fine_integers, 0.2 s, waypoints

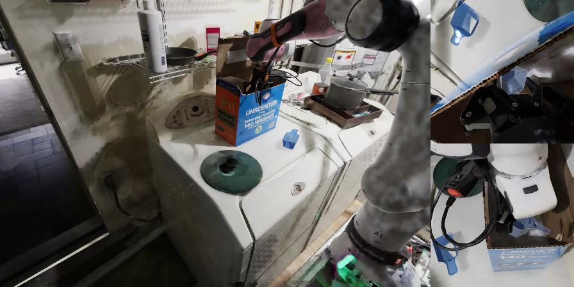R 634 -179 149, 6 0 -100, 50 87 3, 78. Camera 1 537 564, 65 -49 -58, -59 -80 2
63399,-17892,14928,7995,29741,234,7802

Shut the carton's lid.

63399,-17892,20928,7959,29831,241,7762
